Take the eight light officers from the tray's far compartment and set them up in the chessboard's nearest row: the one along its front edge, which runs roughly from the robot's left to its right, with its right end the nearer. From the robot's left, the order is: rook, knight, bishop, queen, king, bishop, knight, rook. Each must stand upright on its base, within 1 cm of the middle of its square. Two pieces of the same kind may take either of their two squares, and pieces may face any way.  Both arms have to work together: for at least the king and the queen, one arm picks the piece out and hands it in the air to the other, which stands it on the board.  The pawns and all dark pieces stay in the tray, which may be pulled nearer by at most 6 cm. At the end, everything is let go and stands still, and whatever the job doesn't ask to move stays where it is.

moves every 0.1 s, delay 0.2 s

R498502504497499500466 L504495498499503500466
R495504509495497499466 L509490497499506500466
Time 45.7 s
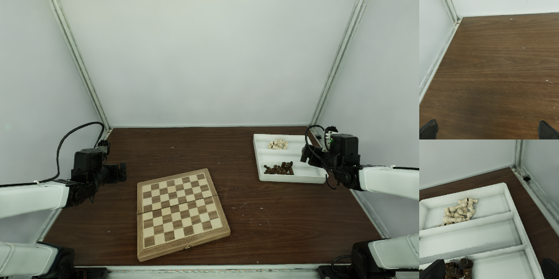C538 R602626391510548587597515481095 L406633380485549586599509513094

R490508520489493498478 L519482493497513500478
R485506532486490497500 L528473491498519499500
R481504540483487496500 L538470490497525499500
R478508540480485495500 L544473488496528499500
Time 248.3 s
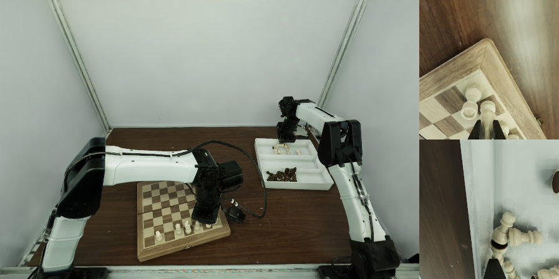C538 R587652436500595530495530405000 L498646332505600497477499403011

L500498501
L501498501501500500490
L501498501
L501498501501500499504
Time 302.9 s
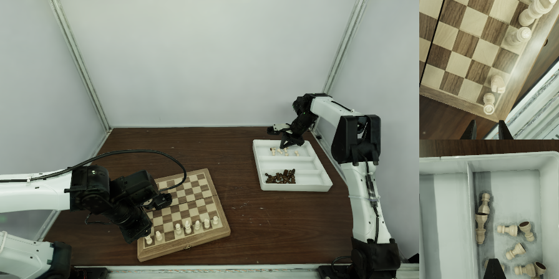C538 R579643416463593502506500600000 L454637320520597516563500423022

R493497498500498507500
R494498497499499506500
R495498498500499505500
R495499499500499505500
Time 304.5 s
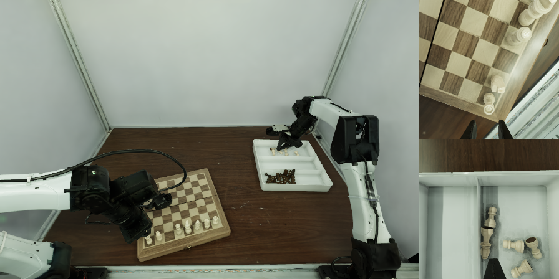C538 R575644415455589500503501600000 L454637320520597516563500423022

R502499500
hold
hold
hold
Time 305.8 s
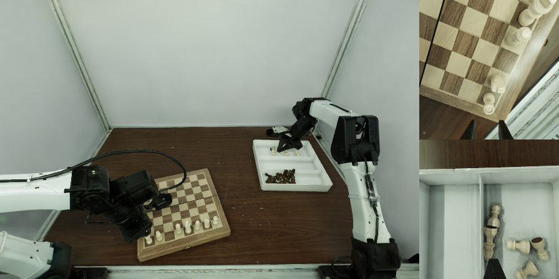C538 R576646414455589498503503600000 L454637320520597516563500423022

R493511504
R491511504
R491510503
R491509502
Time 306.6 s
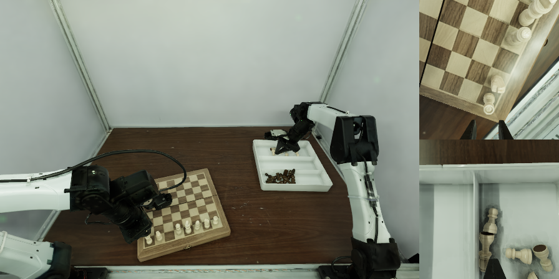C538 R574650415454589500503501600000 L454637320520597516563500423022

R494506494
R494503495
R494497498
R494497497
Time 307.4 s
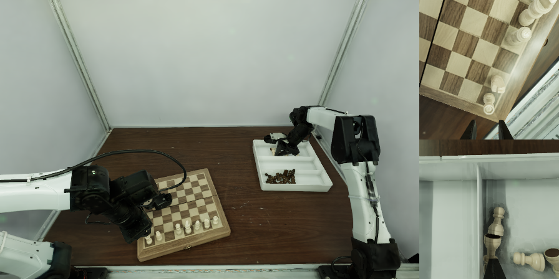C538 R574653414454589500503502600000 L454637320520597516563500423022

R494497497
R494497498
R496498498
R499498499
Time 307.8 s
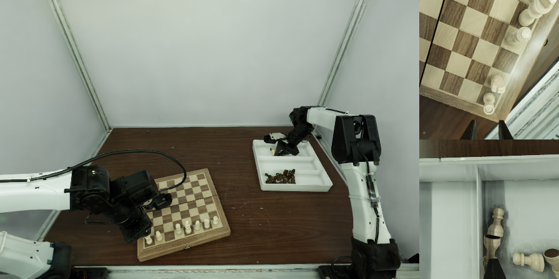C538 R573653414454589500504501600000 L454637320520597516563500423022

R502498500
R503498500
R503498500
R503498500
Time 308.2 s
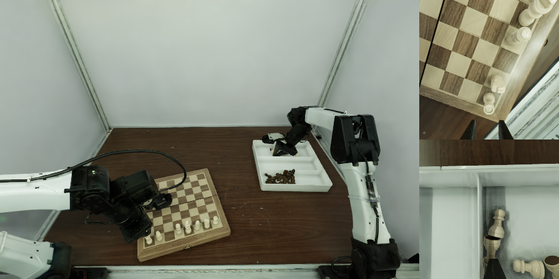C538 R572653413454589500503501600000 L454637320520597516563500423022

R503498500
R503498500
R503498500
R503498500
R502498500
R501498500
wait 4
R500499502
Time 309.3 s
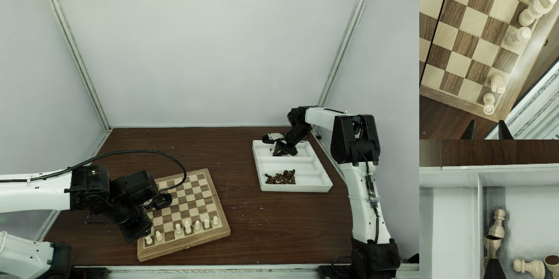C538 R572653413454589500503502600000 L454637320520597516563500423022

R500499502
R500500502
R499501502
R498504502
R497507502
R498507502
R498509502
R498510501
R498510501
R498510501
R498510501
R498510500
R498510500
R498509500
R498509500
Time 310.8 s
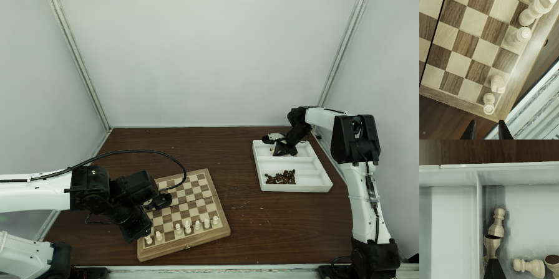C538 R572653413455589500504502600000 L454637320520597516563500423022

R498509500
R498508500
R498509500
R498509501
R498510503
R498510504
R498511506
R498511509
R498511511
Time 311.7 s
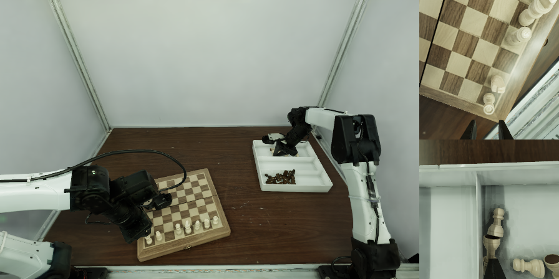C538 R572653413455589501504501600000 L454637320520597516563500423022

R499511511
R499511508
R499509505497500500500
R500506504
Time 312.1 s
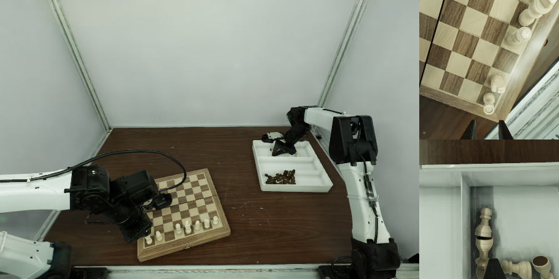C538 R572654417455589503504499600000 L454637320520597516563500423022

R500503503
R500502502
R500504500
R500505499
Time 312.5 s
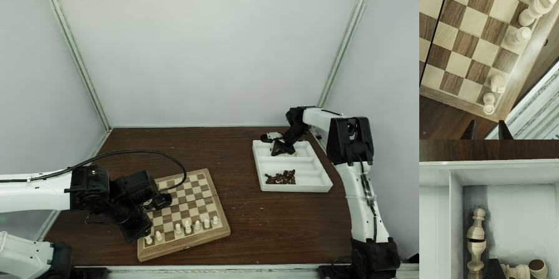C538 R572655418455589502504499600000 L454637320520597516563500423022

R500505499
R500505499
R500504499
R500503499
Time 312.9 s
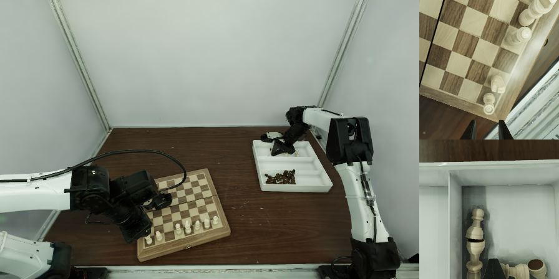C538 R572655418455589502504500600000 L454637320520597516563500423022

hold
hold
hold
hold
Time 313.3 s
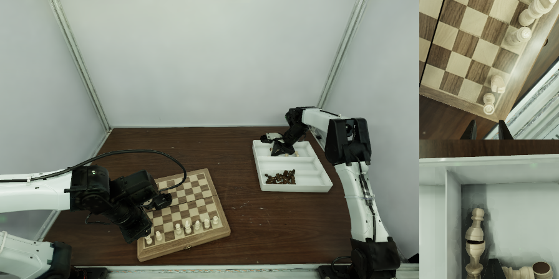C538 R572656418455589500504501600000 L454637320520597516563500423022

hold
R500499502
R500499502
R500498503
R500498502
R500493501
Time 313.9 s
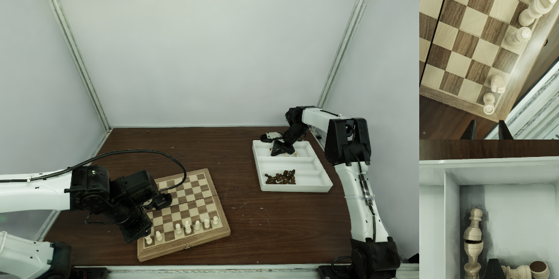C538 R572656419455589501504501600000 L454637320520597516563500423022

R500488501
R501483500499500497500
R501480499499501495500
R501483497499503488524
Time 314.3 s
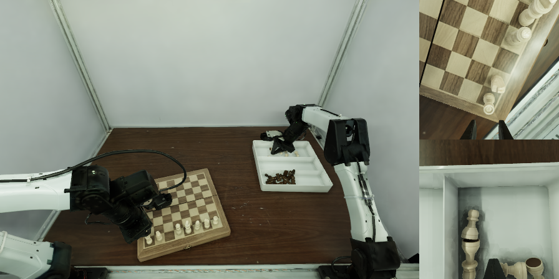C538 R572653420455589502504500600000 L454637320520597516563500423022

R501487493498505483524
R501488493498507477520
R503484495500508474500
R506481499502508475500
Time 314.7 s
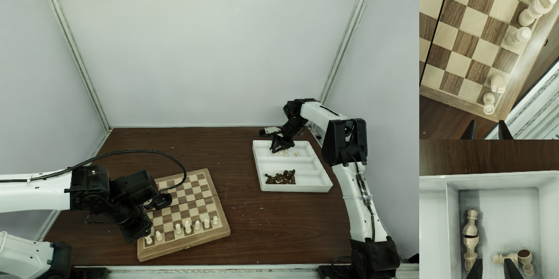C538 R571650420464593502506501600023 L454637320520597516563500423022

R510485498501508476500
R513492497500507482500
R513500496498506487500
R512505495497505492500
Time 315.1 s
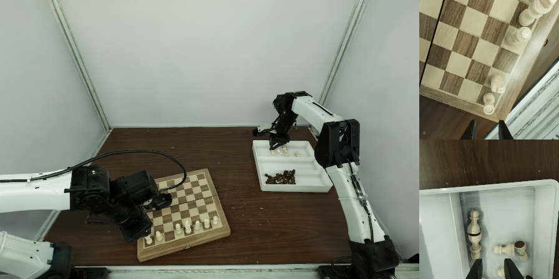C538 R569643420484599506510496599024 L454637320520597516563500423022

R509505497498503495500
R506502499500502496500
R505501500500501497500
R503501500
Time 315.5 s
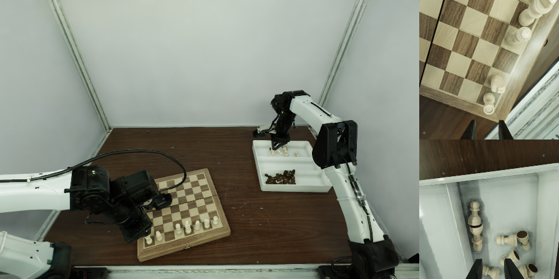C538 R571644419491600504513497599024 L454637320520597516563500423022

hold
hold
hold
hold
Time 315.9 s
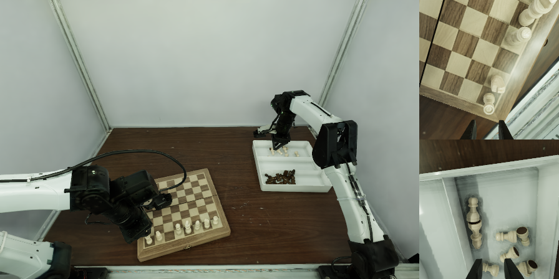C538 R572644419494600504514497599024 L454637320520597516563500423022

hold
R499500499499500503500
R498501499499499506500
R498502499497498513500
R496502498496497519500
R497503498496496521500
R498503498495496521500
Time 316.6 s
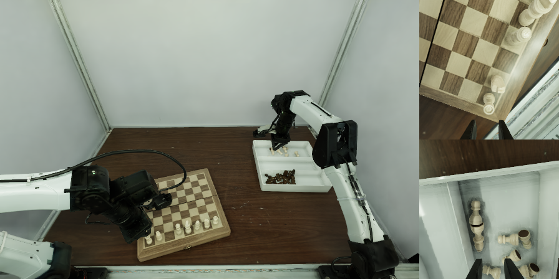C538 R571644418489599503514499599024 L454637320520597516563500423022

R496504497496496516500
R493503497497496512500
R493499498499497508500
R495495499501497506500
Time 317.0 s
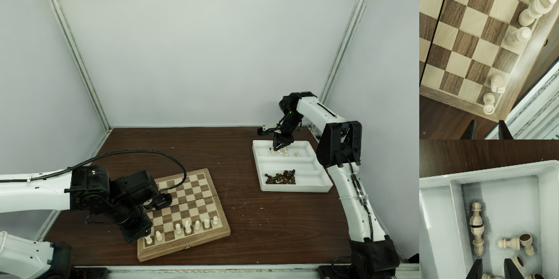C538 R573646419475597499513504599024 L454637320520597516563500423022

R496495500501498505500
R496496499501498504500
R497496498500498503500
R498497498
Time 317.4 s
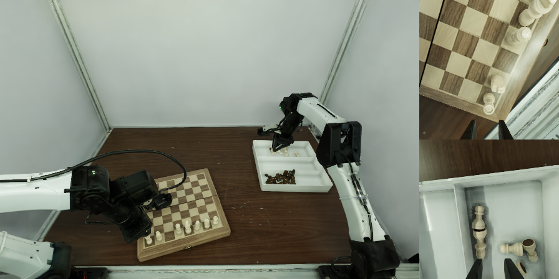C538 R571646418471596498512505599024 L454637320520597516563500423022

R499496499
R500497501
R500497501
R501497501
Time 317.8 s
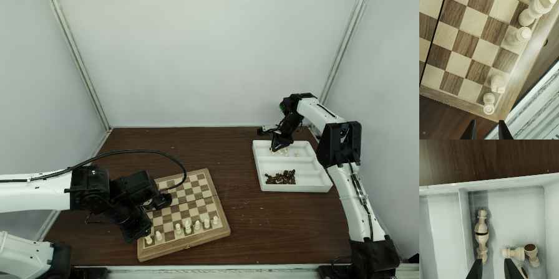C538 R570646418469595497510506599024 L454637320520597516563500423022

R501497501
R501497501
R501497502
R500497502
R500498502
R501501500
R501502499
R501502499
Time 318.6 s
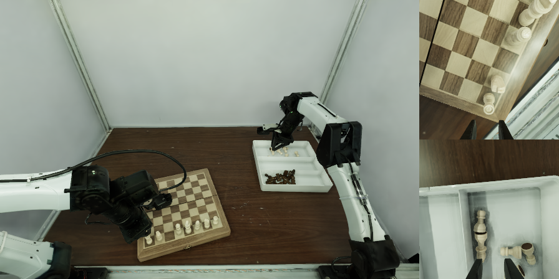C538 R570644418469595498509505599024 L454637320520597516563500423022

R501502499
R501502499
R501502499
R501502499
R501502499
R501502499
R501502499
R501503499
R502504499
R502505499
R502505501500501500500
R500502504
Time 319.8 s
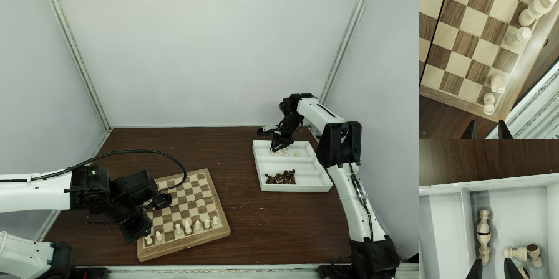C538 R571646417469595496509508599024 L454637320520597516563500423022

R499500507503501500500
R498502506502501500500
R498502507501501499500
R497504507
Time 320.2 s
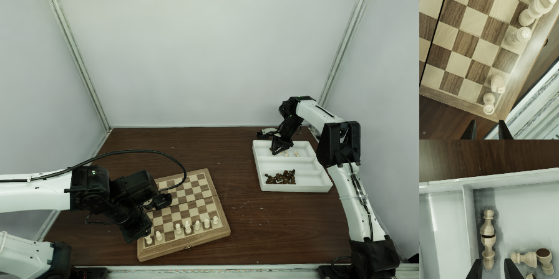C538 R571649416469595493509510599024 L454637320520597516563500423022

R496508507
R498511502
R498513502
R499515501
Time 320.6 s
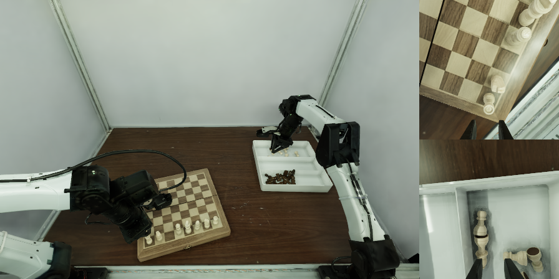C538 R570648418469595496510507599024 L454637320520597516563500423022

R498515500
R498515499497501499500
R498514497497500499500
R497510497497500499500
R497510496497500499500
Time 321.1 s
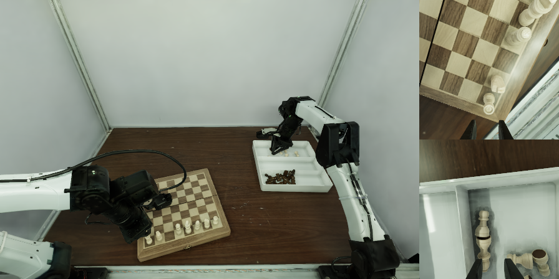C538 R571650417469595494510509599024 L454637320520597516563500423022

R497510495496500498500
R497510496497500499500
R497510497
R497509498
R497508499
R497508499
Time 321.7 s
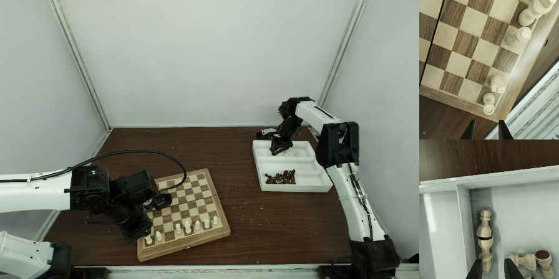C538 R571650416470595493510510599024 L454637320520597516563500423022

R497508499
R497506500
R499503500
hold
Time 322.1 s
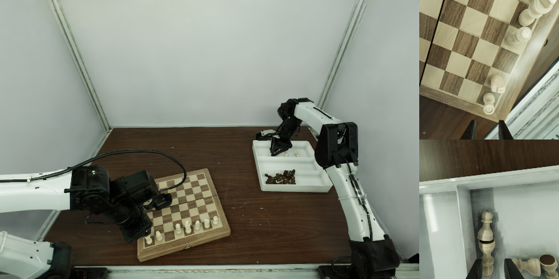C538 R570652416470595492510512599024 L454637320520597516563500423022

R501498502
R501498502
R501498502
R501498502
R501498502
R501498502
R500498502
R500498502
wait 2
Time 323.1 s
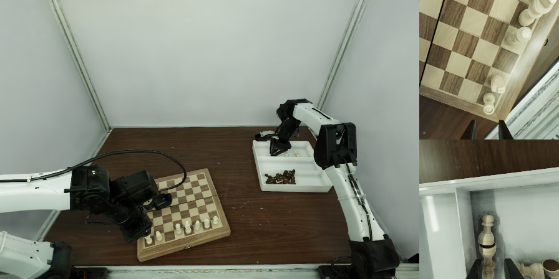C538 R570653416470595492510512599024 L454637320520597516563500423022

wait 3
R500502499
R499503499
R498505498
R498507498
R497510496
R496509497
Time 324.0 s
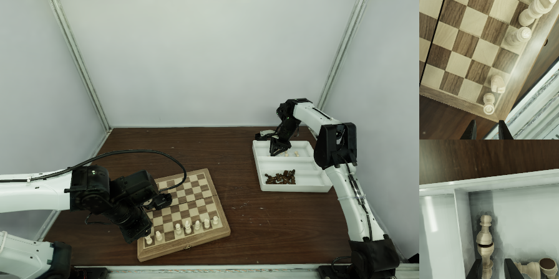C538 R570653416470595492510512599024 L454637320520597516563500423022

R495507498
R495505498
R495505497
R495504497
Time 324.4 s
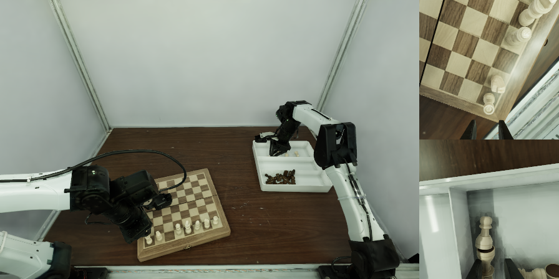C538 R570655416470595491511512599024 L454637320520597516563500423022

R495505497
R495505497
R495505497
R495505497
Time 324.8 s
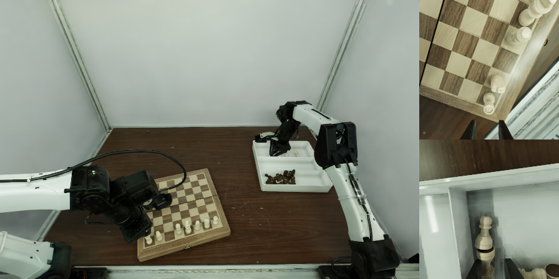C538 R570655416470595492511512599024 L454637320520597516563500423022

R495505497
R495504497
R495502497
R495500497
R496495498
R497489498
R500480501502500500500
R503474503504500501500
R507472502505499501500
R511467503507499501500
R509466503508499502500
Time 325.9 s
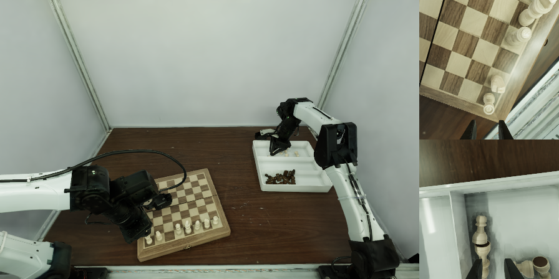C538 R569651417470595494511509599024 L454637320520597516563500423022

R509465504509499502500
R506466503508499502500
R503472501507498501500
R500478500506498501500
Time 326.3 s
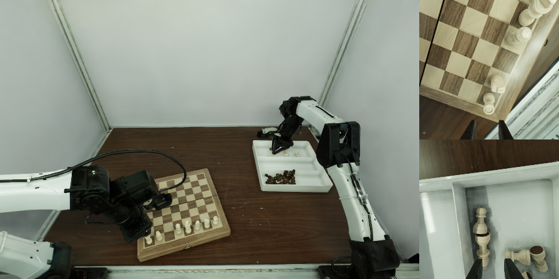C538 R572649418470595496512508599024 L454637320520597516563500423022

R500481500505498501500
R500480501505498501500
R500478502506498501500
R499479502506498501500
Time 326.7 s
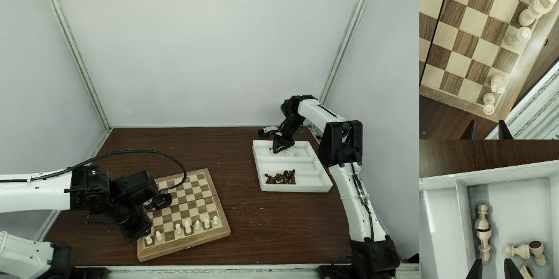C538 R572648417470595496512508599024 L454637320520597516563500423022

R500484502504499501500
R500492501
R500503500
R500507500
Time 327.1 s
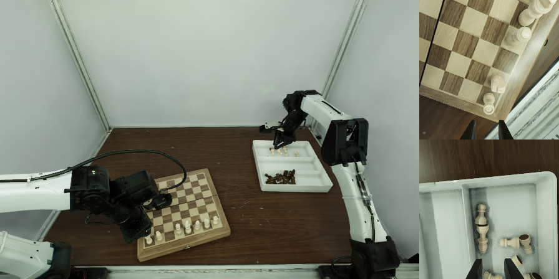C538 R572641418469595501510502599024 L454637320520597516563500423022

R500507500
R500506500
R500506500
R500506500
R500507500
R499507499
R499507498
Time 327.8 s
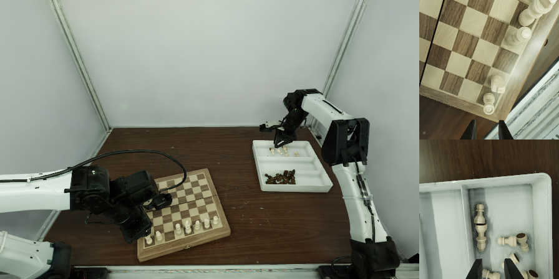C538 R572640418469595502510501600024 L454637320520597516563500423022

R499504498
R499500498
R499500498
hold
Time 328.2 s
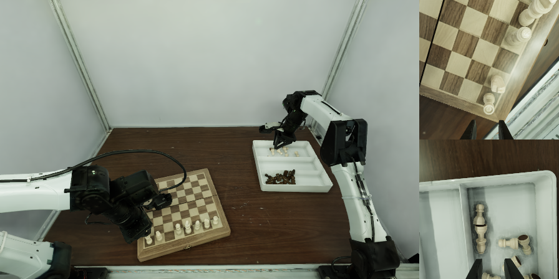C538 R572642418469595501510502599024 L454637320520597516563500423022

R500500498500500501476
R501500497500499502476
R502501494500498505488
R504499495502497507500
R505494496505495509500
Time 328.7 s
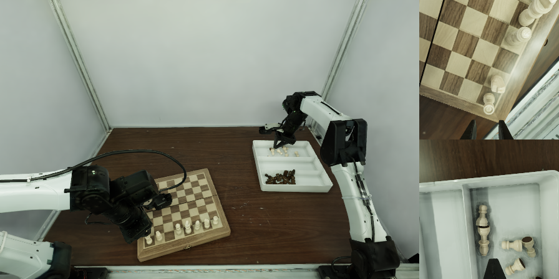C538 R572644417468595498510505599000 L454637320520597516563500423022

R505485499508495510500
R502476502511494509500
R499474503511495509500
R496478504510495506500
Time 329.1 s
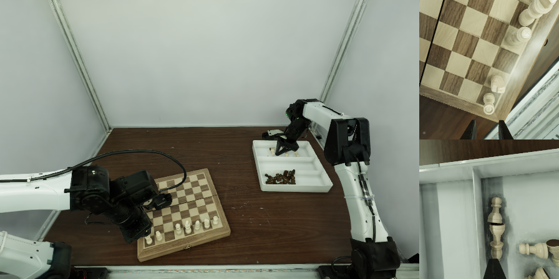C538 R575650413461592493508511599000 L454637320520597516563500423022

R495484503508496504500
R494488504507497503500
R494491503506498502500
R492493503506499501500
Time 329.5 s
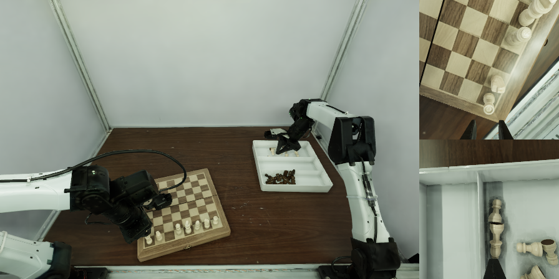C538 R574648413457590495504508600000 L454637320520597516563500423022

R491495503506499501500
R491495504506499501500
R491493506507499501500
R489492506507499501500
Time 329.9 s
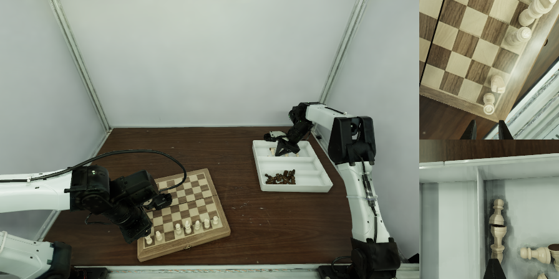C538 R574652413456590495504508600000 L454637320520597516563500423022

R488493505506499501500
R489492504505500501500
R489492504505500501500
R488494504505499501500
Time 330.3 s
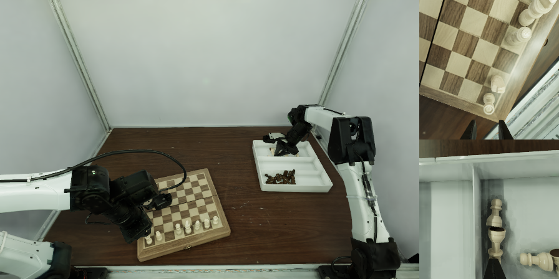C538 R574653414456590496504506600000 L454637320520597516563500423022

R488495503505499501500
R488495501504499501500
R488495498504499500500
R488496496503499500500
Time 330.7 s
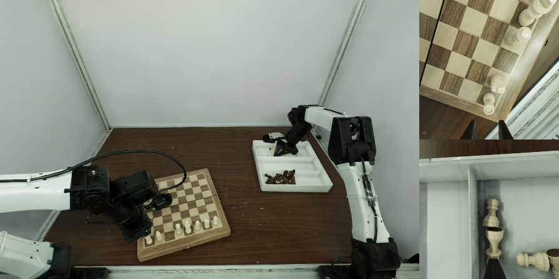C538 R573654414456590498505505600000 L454637320520597516563500423022

R487495496503498500500
R488496496
R488496496
R489496496
